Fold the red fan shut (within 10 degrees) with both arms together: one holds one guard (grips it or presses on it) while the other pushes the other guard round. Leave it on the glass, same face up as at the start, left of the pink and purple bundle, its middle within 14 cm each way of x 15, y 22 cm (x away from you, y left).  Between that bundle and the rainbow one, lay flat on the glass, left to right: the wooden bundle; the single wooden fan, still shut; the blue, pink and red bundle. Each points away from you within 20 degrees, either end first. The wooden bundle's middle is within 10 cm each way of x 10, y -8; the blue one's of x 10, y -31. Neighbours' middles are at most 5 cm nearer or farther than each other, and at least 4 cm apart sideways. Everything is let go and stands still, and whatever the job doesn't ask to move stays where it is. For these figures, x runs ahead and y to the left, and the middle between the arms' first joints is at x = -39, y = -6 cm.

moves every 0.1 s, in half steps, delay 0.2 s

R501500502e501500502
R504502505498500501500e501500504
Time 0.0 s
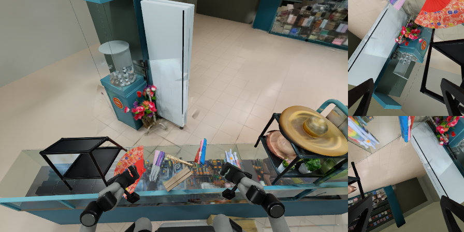C548 R566696340497563578413461529089e604723249 L438696337500562578416543466089e407724243

R505506509497498505500e503502510
R507508515495498507500e506502516
R509510521492498506500e507502521
R510512525492496509500e508502525
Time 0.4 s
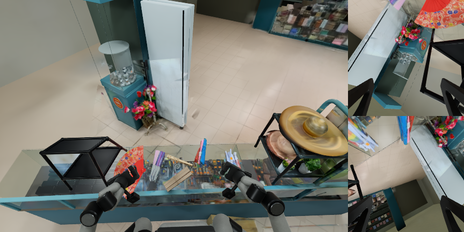C548 R566697342494565576413459528089e605723251 L438696337500562578416543466089e407724243

R513514528490496510500e507502528
R511518529488494510500e508502532
R508520532486494511500e510502534
R505522535486492511500e508500535
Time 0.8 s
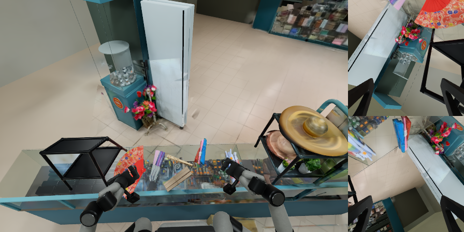C548 R566701347486570570415455528089e607723256 L438696337500562578416543466089e407724243

R501524533486492511500e508500538
R497528531485490510500e506500539
R491528530485488510500e508498540
R487530531482488510500e506496542
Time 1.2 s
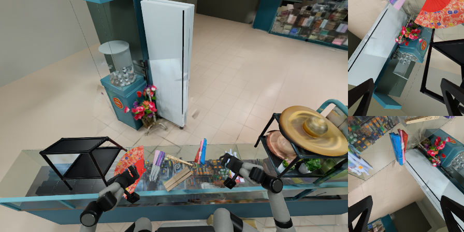C548 R565708354474576560418450528089e608723263 L438696337500562578416543466089e407724243

R480532527482488507500e506494542
R477532522482486507500e503492539
R476532518482486507500e503492539
R476532515483486504500e502492537
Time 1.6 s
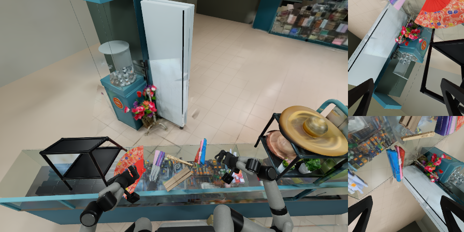C548 R561716359462581545419447527089e609722271 L438696337500562578416543466089e407724243

R469530510484484503500e501490536
R470530507484486503500e500488534
R471528503484486500500e499490530
R473526499486486499500e497490528
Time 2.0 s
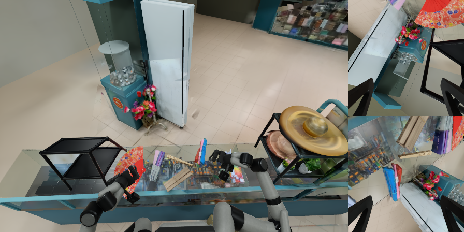C548 R553724361454584528419447525089e610721279 L438696337500562578416543466089e407724243

R476522496489488499500e498490523
R479520494489490499500e498490520
R482520494490490498500e498492517
R486516496493492498500e499492514
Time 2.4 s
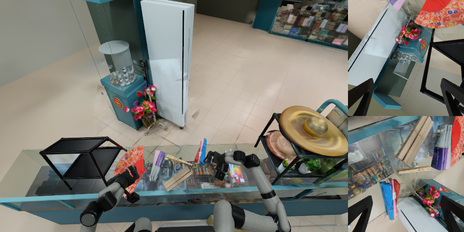C548 R547730360451586514417449523089e609719284 L438696337500562578416543466089e407724243

R493510498496494498500e498494510
R497506500e499498506
Re500500503
R504500502
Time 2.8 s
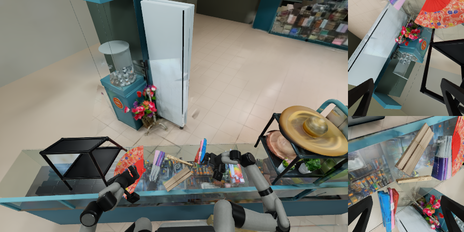C548 R544733359450587506416450521089e609717286 L438696337500562578416543466089e407724243

hold
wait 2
L497502503500502500500e500500503
L492508509497508503500e496500508
L484518518495514504500e491500518
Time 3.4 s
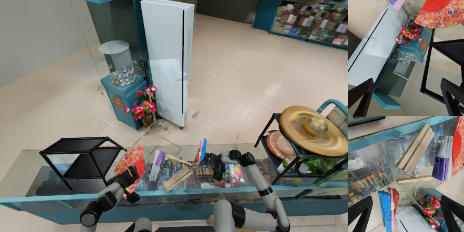C548 R544733359451587506416451521089e609717286 L438696337500562578416543466089e407724243

L476526528495520507500e489500525
L477536532492526506500e486500530
L476548533491530508500e485500536
L476558530489532509500e485498536
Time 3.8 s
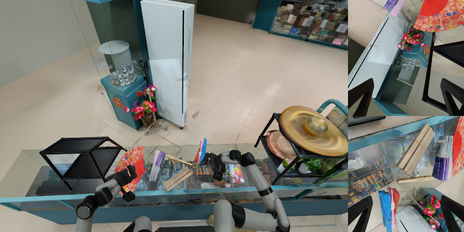C548 R544733359451587506415451521089e609717286 L434702341506567574412538473089e405725246

L478566526486534509500e487498537
L483570520486532509500e487496537
L487568513486530509500e490496532
L489560506487528506500e492496528
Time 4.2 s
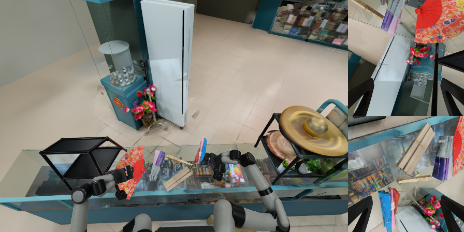C548 R544733359451587506415451521089e609717286 L429716346518575564406531490089e403725253

L491546502488522505500e492496522
L496524501494514502500e496496514
L498506501500506503500e498498507
hold
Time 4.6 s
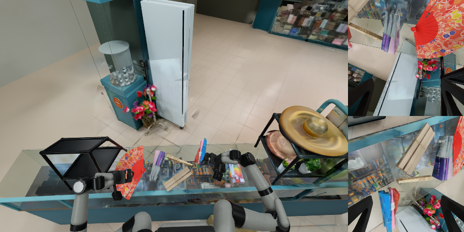C548 R544733359451587507415451521089e609717286 L427728347525581553404528504089e401725257

hold
hold
hold
R461510496498502501460 L505512519497500500460
R420522491498502501460 L509526539493496501460
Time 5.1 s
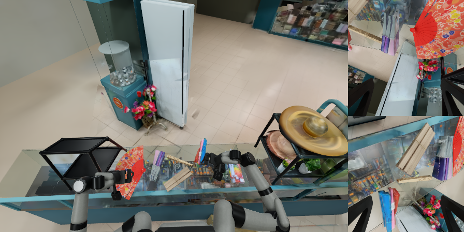C548 R544733359451587507415451521089e609717286 L427729347525581553404527505089e401724259

R379526483499500506460e491498523 L514536561491494502460
R366522486502502506460e484498534 L518538576493494504460
R368522488504502505461 L518540584491492502462
R362520487504502507477 L519536586493492504478
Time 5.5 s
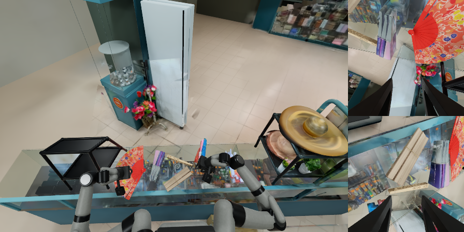C548 R528740357451587505416451524031e606720290 L429737356523585548403526501031e400723265

R359518487502502509500e445544553 L515534587493492504500e484416560
R361518485504502507500e439532555 L510530585493492504500e491408564
R418500498505502506500 L497508557498494507500
R416504499504504507500 L507506565500494503500
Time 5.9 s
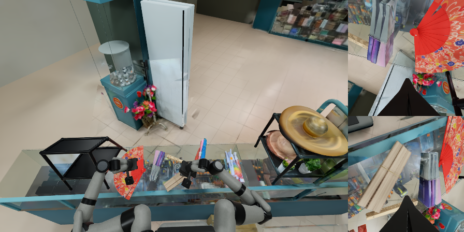C548 R501748353450586506417450525000e597728299 L434749372521589540403525494000e398714277

R391522497501506504500e436522545 L515526584496492501500
R356528479499502508500e414528553 L521544591491490502500
R361516493504504507500 L527534595493492501500
R363518494502504509500 L527534592493494501500
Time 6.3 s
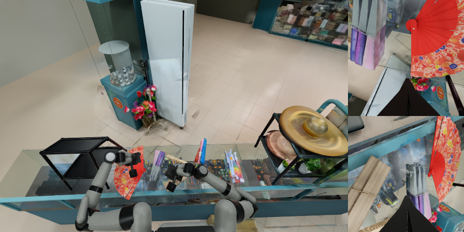C548 R481753351449586507418449527000e585733307 L434757385516592535403521488000e402711291

R358522485500502510500 L526548582490494503500
R360526488500504510500 L528556562493496501500
R362530490502504509500 L528558550
R386546493501502507500 L524562532
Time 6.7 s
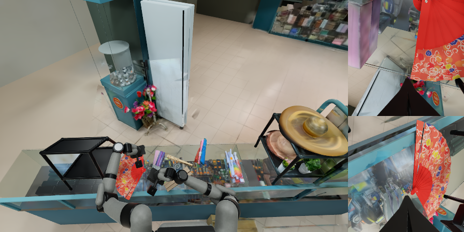C548 R454760349447584509420447529000e566739314 L437767401511595530404518481000e416717308

R408558496499502506500 L518570522
R434572502 L517558514e527508517
R446584503 L511552507e519498513
R454572501 L502532506
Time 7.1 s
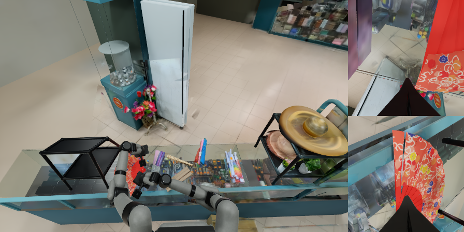C548 R434771349446583510422445530000e548742316 L440779408512595530403518481000e426722315

R460562499 L500514510
R473534499 L504510507
R486514496 L505512503
R492500496 L504508502
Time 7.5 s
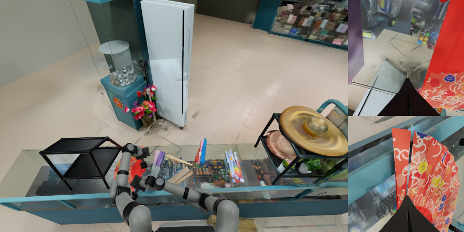C548 R427786350446584510422446531000e540744315 L440786408512595529404518481000e428722317

R495498497 L504506502
R496500498 L501506502
R497502497 L501506502
R497502497 L503504500
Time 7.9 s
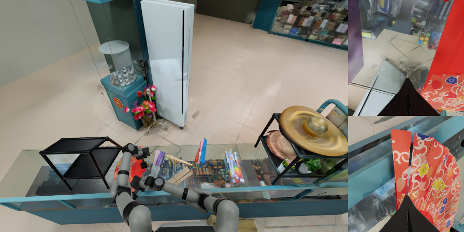C548 R426787350445583510422445531000e539745314 L440787408512595529404518481000e428722317

R497500497 L504504502
Le500492503
hold
hold
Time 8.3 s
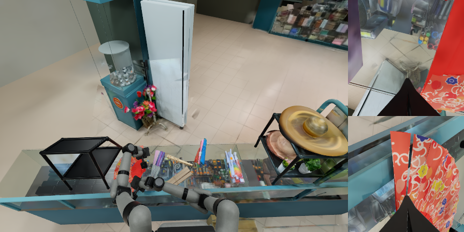C548 R425787350445583510423445531000e539745314 L440787409512595530404518481000e428722317

L491494502
L496496501
hold
hold
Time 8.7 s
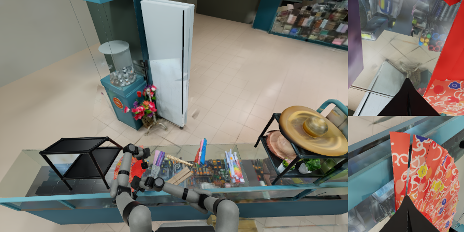C548 R425787350444583510423444531000e539745314 L441788408512595529404518481000e428722317

hold
hold
hold
hold
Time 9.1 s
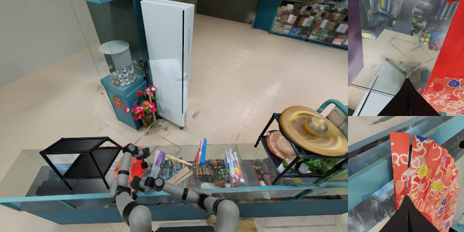C548 R425787350444583510423444531000e539745314 L441787409513595530404519481000e428722317

R498504501 L498506501
R500510503 L495510504
R501514504 L494516505
R502514506 L502516506
R501510507 L504514505
R499506506 L503508503
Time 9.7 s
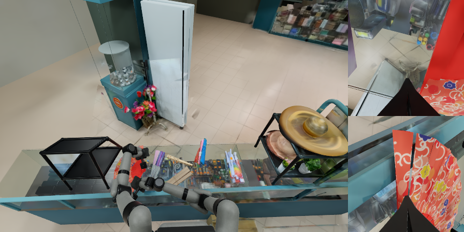C548 R425789350444582510423444531000e539745314 L439789409513595530404519480000e429721318

L501508502
L504508502
L504510499
L504510499
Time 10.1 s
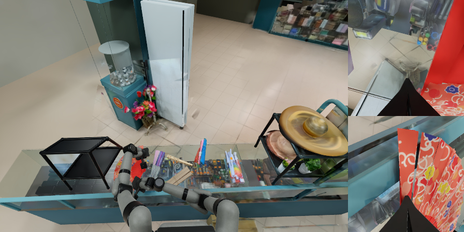C548 R426790350445583510423444530000e539745314 L439791410513595530404519480000e430721319

L504512499
L503514497
L504514499
L500500500
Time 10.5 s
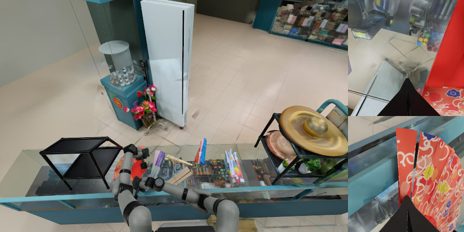C548 R425790350444583510423444530000e539745314 L439792410513594530404519480000e431721319

L500500500
L500504497
L502504499
R500504500 L503496497
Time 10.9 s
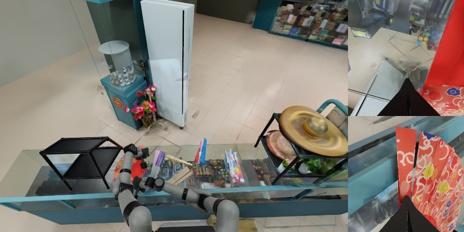C548 R425790351444583510423444530000e539745314 L438792411513594530404519480000e431720320

R500508500 L503488497
R500508500 L503484497
R500504500 L496494495
R500506500 L495500494
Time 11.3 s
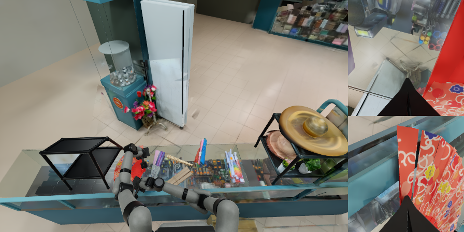C548 R425791351444583510423444530000e539745314 L440790411514594531404520481000e431720320

R502510499 L495504494
R502512499 L496504495
R503516497 L496504495
R506518498 L498504494
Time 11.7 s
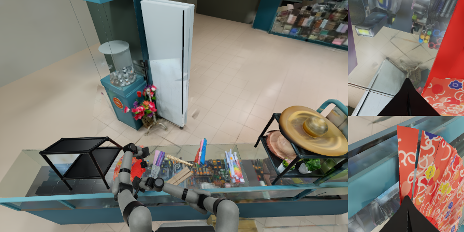C548 R425791351444582510423443530000e538745314 L439789411513594531404520481000e431720320

R507520496 L497504497
R507518496
R507516496
R509516498
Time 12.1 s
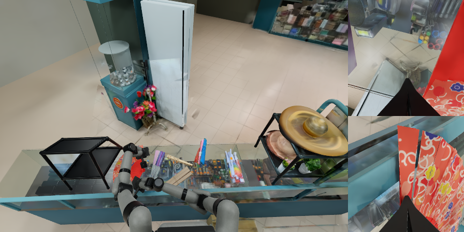C548 R424791351443581511424442530000e538745314 L439789411513594530404519481000e431720320

R510516497
R509516498
R509516498
R509516498
R509514498
R509514498 L492500496501502504500
R509514498 L484500493499504511500
R509514498 L467500488498508523500
R509514498 L458504483494512531500
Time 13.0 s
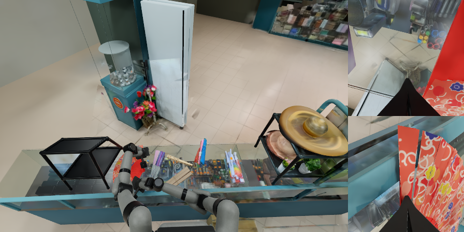C548 R424791351443581511424442530000e537745314 L438789411512595530403518481000e430720319

R509514498 L444498476494514536500
R510514500 L436494473492516538500
R510514500 L429494465494516534500
R509514498 L433496457495514528500
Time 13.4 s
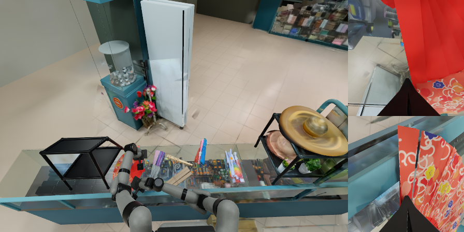C548 R424791351443581511424442530000e537745314 L430790406494596526401497490000e428718318

R509514498 L438498447494510521500
R509514498 L442510436491508515500e446478457
R510514500 L450512430495506507500e440474446
R510514500 L451500434
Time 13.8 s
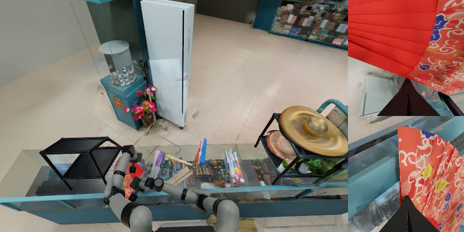C548 R424791351443581511424442530000e537745314 L418789398479595523402479499000e420716312

R509514498 L455496433503498495500
R509514498 L463502427501498489500
R509514498 L475512417500496482500
R509514498 L484510417504494476500
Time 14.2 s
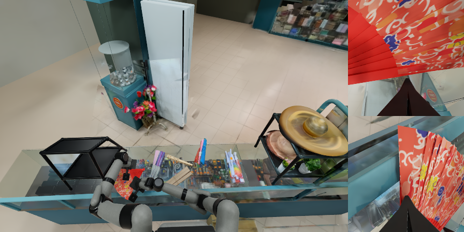C548 R424791351443581511424442530000e537745314 L410788386481595524402480501000e409711300

R510514500 L492508415504492471500
R510514500 L495508413503492469500
R510514500 L504508417502492467500
R509514498 L512508420502490467500
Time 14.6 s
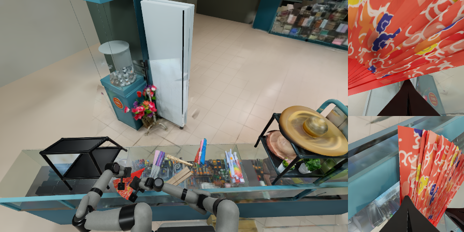C548 R424791351443581511424442530000e537745314 L408788371497596528400498497000e400702287

R509514498 L516508432500490469500
R510514500 L517506442500492472500
R510514500 L522508448500492472500
R510516500 L528510443497492471500
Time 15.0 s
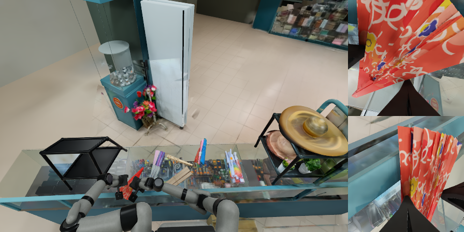C548 R424791351442581511424442530000e537745314 L410788359516594532402519491000e398692278

R510516500 L526510450496494477500
R510514500 L522510458498496481500
R510510500 L513502484501498489500
R510510500 L510504490499498493500
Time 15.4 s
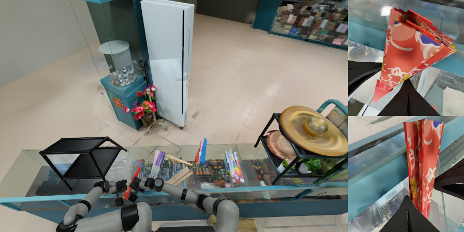C548 R424792350443581510424442529000e537745314 L413789351529590533407534487000e398687276

R508510501 L511502494
R508510501 L508502494
R509510498 L509504492
R509510498 L511504494
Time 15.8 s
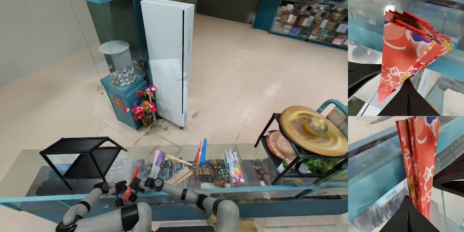C548 R424792350443581510424442529000e537745314 L414789350530589533408536487000e398687275

R508510501 L509504495
R508510501 L508502494
R508510501 L506502495
R508510501 L506502495
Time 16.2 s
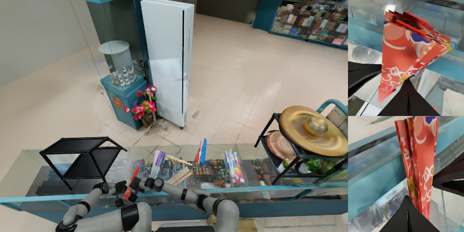C548 R424792350443581510424442529000e537745314 L414789350531589534408537486000e398687275

R510510500 L506502498
R509510498 L506502498
R519478498 L497496503
R532448497 L489492506
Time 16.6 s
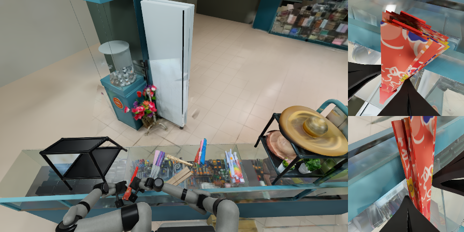C548 R424792350443581510424442529000e538745314 L414789350531589534408537486000e398686275

R554410499499500498540 L481472505
R572384505502500499540 L474452503
R602396522502502499540 L470436501502500506500
R619420528502500499540 L471430503502500506500
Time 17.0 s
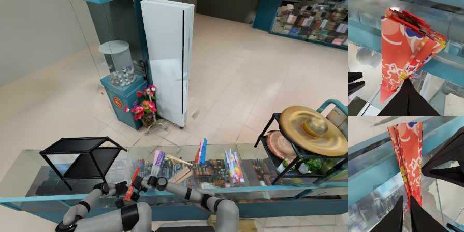C548 R431780349444582509423444530019e546744314 L415788348535588532410540486000e398686275

R634452542501500489538 L481458505502502509540
R637466550503498482523 L487480513502506512540
R631480561505498478507 L496494517500510516540
R630490566505498475500 L495496522501512520536
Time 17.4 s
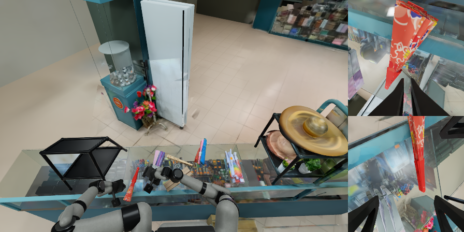C548 R454765357446584510422446531075e564739316 L413779348534589531409539487019e399679273

R630496569504498473500 L499492530502516522523
R631498573504498473500 L499492530502516524510
R631498573504498473500 L500492531502516524500
R630496572504498473500 L500494531504518523500
